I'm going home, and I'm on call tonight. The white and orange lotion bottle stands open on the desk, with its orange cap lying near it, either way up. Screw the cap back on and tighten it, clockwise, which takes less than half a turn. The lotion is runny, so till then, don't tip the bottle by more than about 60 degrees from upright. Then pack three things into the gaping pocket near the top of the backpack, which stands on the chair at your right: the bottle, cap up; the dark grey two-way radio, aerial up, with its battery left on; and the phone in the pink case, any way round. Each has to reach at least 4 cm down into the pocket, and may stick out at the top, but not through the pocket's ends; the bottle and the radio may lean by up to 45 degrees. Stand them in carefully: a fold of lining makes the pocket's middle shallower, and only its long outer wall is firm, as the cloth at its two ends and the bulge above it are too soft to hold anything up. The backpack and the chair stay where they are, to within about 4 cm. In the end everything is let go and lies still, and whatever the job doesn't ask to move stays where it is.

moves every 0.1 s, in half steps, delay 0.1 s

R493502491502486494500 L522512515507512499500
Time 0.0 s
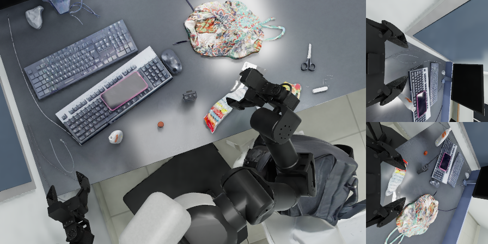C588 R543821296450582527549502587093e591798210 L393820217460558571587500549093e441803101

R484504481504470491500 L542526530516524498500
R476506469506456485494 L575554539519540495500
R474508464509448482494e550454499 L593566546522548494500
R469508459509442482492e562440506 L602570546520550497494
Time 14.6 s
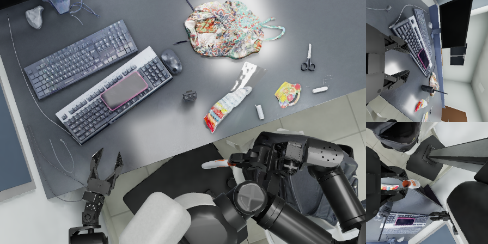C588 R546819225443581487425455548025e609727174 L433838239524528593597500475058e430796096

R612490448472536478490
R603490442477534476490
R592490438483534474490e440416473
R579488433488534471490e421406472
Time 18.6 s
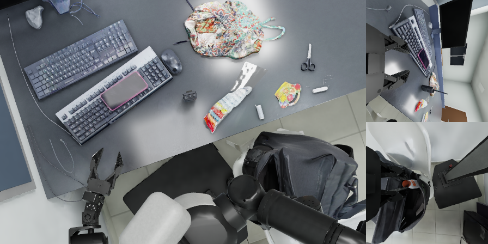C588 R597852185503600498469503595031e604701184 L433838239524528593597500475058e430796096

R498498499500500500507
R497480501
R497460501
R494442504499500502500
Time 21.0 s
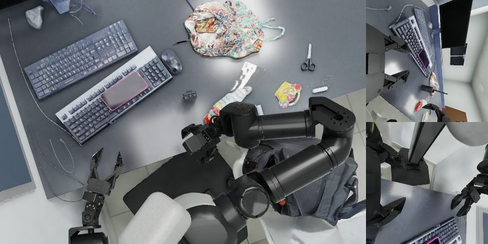C588 R502839237460585464443508582092e603744255 L433838239524528593597500475058e430796096

R396464575514476486500
R407478577512484492500
R417488577510490497500e400462546
R434502577507496503500e434478525
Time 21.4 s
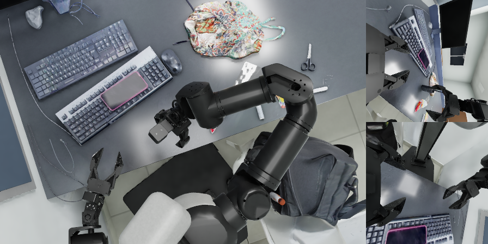C588 R483834252473590466432507573092e575737279 L433838239524528593597500475058e430796096

R443512583510500506500
R453524585510508508500
R458528582506510511500
R460530583506510513500
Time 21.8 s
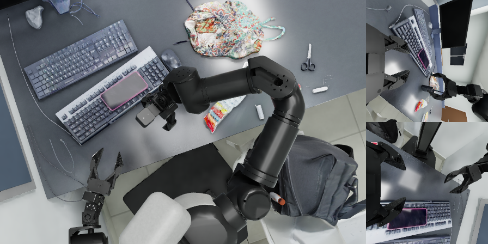C588 R471836268467590472433498574092e566735282 L433838239524528593597500475058e430796096

R459532585507510514500
R460530583507510514500
R462530584507510516500
R461532586507510516500
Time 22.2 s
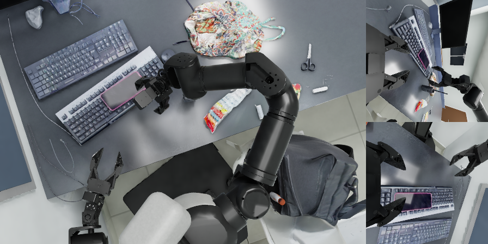C588 R462841286456587479438488578092e562739283 L433838239524528593597500475058e430796096

R463534586506512513500
R471526566505510509500
R479518546504506506500
R488508519
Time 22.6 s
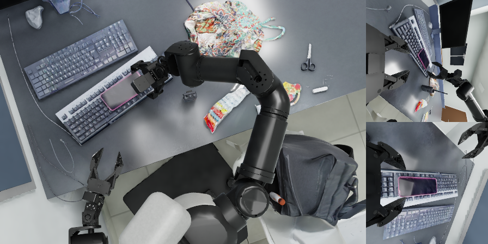C588 R455847301448584486445479581092e557744284 L433838239524528593597500475058e430796096

R495502507
hold
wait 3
R494506500
R490514498
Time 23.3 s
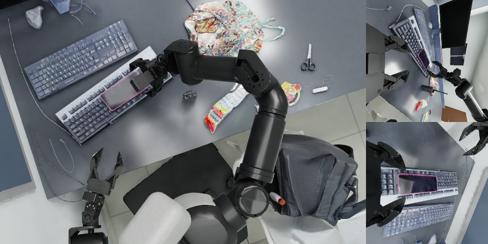C588 R454848302447584487446478581092e556745284 L433838239524528593597500475058e430796096

R485520494502500501500
R481524493
R485520494503500499500
R490514498
